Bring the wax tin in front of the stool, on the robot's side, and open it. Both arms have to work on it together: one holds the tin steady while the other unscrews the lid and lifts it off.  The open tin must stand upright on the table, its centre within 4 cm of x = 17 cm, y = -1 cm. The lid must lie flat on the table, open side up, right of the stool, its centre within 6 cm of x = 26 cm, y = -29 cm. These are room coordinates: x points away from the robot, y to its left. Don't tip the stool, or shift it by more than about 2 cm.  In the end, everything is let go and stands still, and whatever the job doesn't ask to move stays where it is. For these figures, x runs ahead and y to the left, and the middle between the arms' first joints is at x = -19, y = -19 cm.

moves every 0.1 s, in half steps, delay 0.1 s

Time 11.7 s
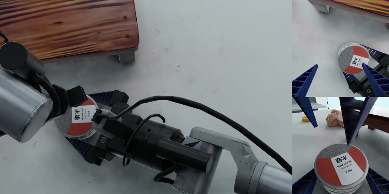C577 R462710286411530534535501593093e577651237 L456695284498599514592496540104e427642224

R472506497 L510510502492496498500e489480522
R485504501 L510512502492498498500e483474525
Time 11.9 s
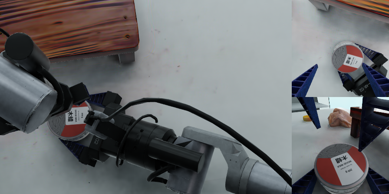C577 R459712286410530532534501594093e574651238 L459696284499599511591496541104e426641227

R494502499 L505514503492498500500
R498500502 L510514502492496500500
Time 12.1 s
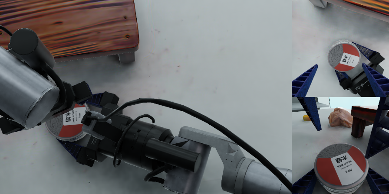C577 R459712286410530532534500594093e573651239 L459697285499600508591497542104e426639229

R496498499 L510510502494496499500
R494498499 L508508500494498499500e484474521
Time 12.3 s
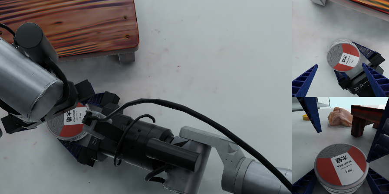C577 R459713286410530532534500594093e573651239 L460699285499600506590498544104e426638231

R496500499 L506510499494498499500e479468524
L499510504495498503500
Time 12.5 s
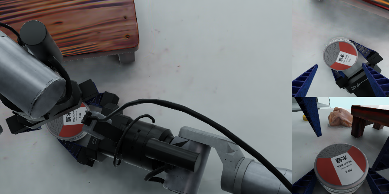C577 R459713286410529532534500594093e572651239 L461699285500600504590498544104e425636233

R498502500 L504510501494498501500
L504504501e489478516
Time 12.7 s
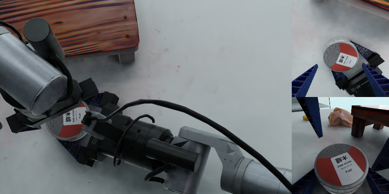C577 R459713286410529532534500594093e572651239 L462700285500600501589499545104e425634234

Le484478511
L493500503
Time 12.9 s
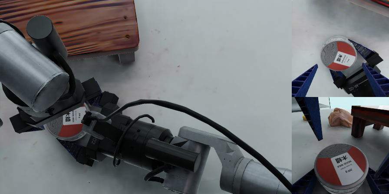C577 R459713286410529532534500594093e572651239 L462700285501600501589499545104e424633235

hold
hold
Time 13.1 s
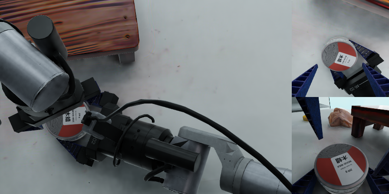C577 R459713286410529532534500594093e572651239 L462700285500600501589500545104e424633236

hold
hold
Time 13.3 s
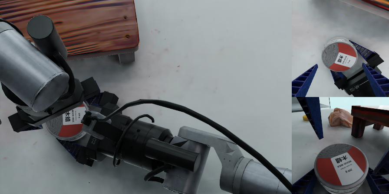C577 R459713286410529532534500594093e572651239 L462700285500600501589499545104e424633236

L498514500
L498522502
L496524497
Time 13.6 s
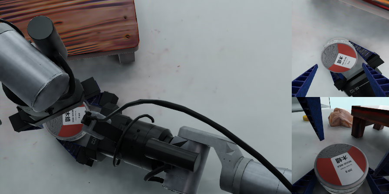C577 R459713286410529532534500594093e572651239 L461703285500600501589500545104e424633235

L500518498e489486506
L500516498e486480509
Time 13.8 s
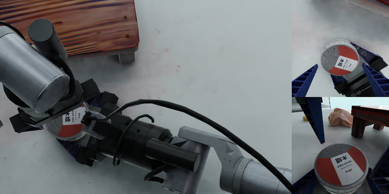C577 R458713286410529532534500594093e572651239 L462705285501600501589499546104e423632236

L494512501
L498512500
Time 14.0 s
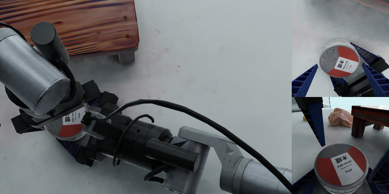C577 R458713286410529532534500594093e572651239 L462706285500600501589499545104e422631236

L498512500
L500512500
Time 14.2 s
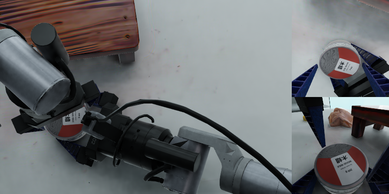C577 R458713286410529532534500594093e572651239 L461707285500600501589500546104e423631236

L502508498500500500460e495492505
L500504498500500500460e495490505
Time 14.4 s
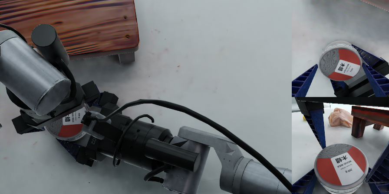C577 R458713286410529532534500594093e572651239 L462708285500600501589499546097e422631236

L498500500500502500460
L498500500500500500460
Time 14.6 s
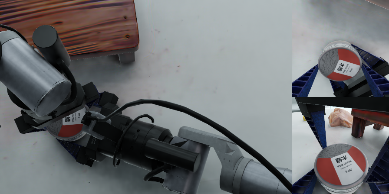C577 R458713286410529532534500594093e572651239 L462708285500600501589499545097e422630237

L498500500500500500460
hold
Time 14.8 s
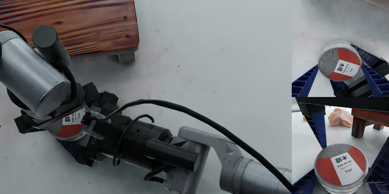C577 R458713286410529532534500594093e572651239 L462708285501600501589499545097e422630236

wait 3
L500500500500454500490
L500500500500410500490
L500500500500398500490
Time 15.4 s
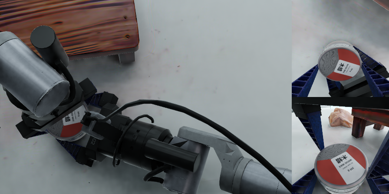C577 R458713286410529532534500594093e572651239 L462708285500600501569499572097e422632235

L500500500500398500490
L502500500500398500490
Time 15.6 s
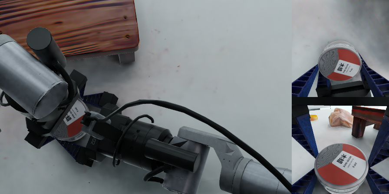C577 R458713286410529532534500594093e572651239 L462708285499600501536500593097e424635233

L502500500500398498490
L502500500500398498490e508518481
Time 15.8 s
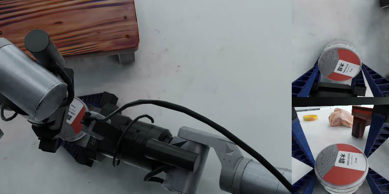C577 R458713286410529532534500594093e572651239 L462708285499600500498500600097e425637230

L502500500500398500490e509516485
L502492502500444500490
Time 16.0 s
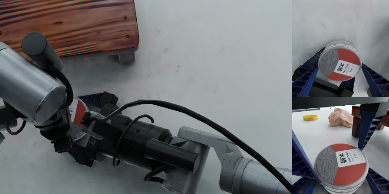C577 R458713286410529532534500594093e572651239 L462708285499600500460500592097e426639229

L502484502500488498490
L502466502
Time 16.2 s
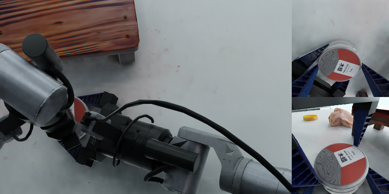C577 R458713286410529532534500594093e572651239 L462707285499600499455500589097e426639229

L502454502e474470517
L502470502e477472514
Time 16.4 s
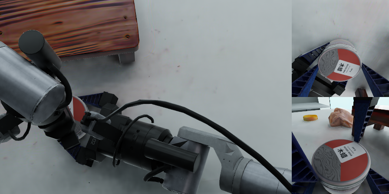C577 R458713286410529532534500594093e572651239 L462702285500600499454501589097e424637230

L501490504
L504500501
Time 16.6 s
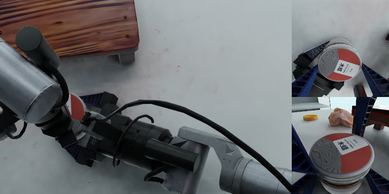C577 R458713286410529532534500594093e572651239 L461701285499600500455500589097e423636231

hold
hold
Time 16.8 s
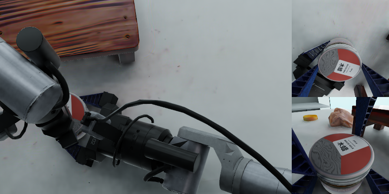C577 R458713286410529532534500594093e572651239 L462701285499600500455500589097e423636231

hold
R500500500500498500514
R500500500500498500511
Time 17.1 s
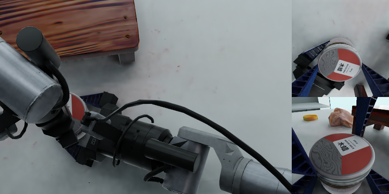C577 R458713286410529532534501594093e572651239 L462701285499600500455500589097e423636231

R500500500500500500509
R496494501
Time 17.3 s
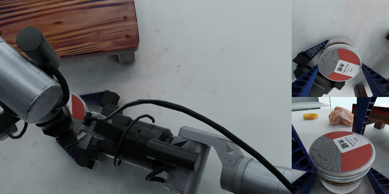C577 R459714286410530532533500594102e572651239 L462701285499600500455500589097e423636231

R496494501
R496496499
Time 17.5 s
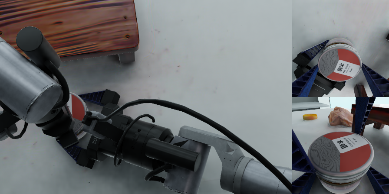C577 R459713286410529532534501594102e573651239 L462701285499600500455500589097e422636230

R498496500
R520478492 L500488500506500491490
R542460486498500502500 L498478500510500482490
R554456484 L492474498510500480490
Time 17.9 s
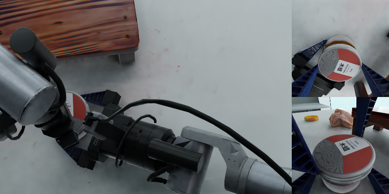C577 R463709284410530532533501594102e578650238 L462699286506600503455500589097e420635228

R544456486484504511500 L494468499511500476490e451476460
R539462487472508519500 L496462499514502472490e449474451
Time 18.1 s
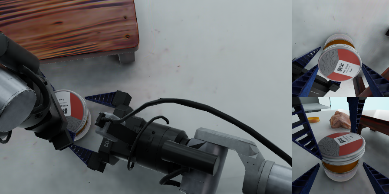C577 R467704283409528531535508593102e585650238 L463696285516598507455501589097e416634223

R537466487469508520500 L494460501516502471490
R537468487467508520500 L498462498514500468490
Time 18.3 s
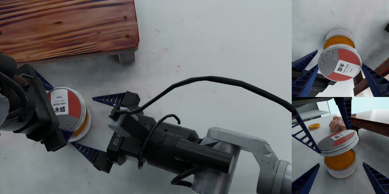C577 R471701282408524531537521591102e591648238 L463691286528595512457501590097e411632218

R537468489469508520500 L496462499514500470490
R537466489470506518500 L498462498514500470490
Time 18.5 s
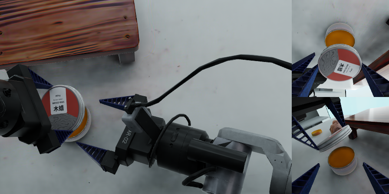C577 R475697282407521532537534586102e595646238 L463687286539591517457501591097e409632212

R537468489468506518500 L502462498514500470490
R536464493469508520500 L504464499514500470490
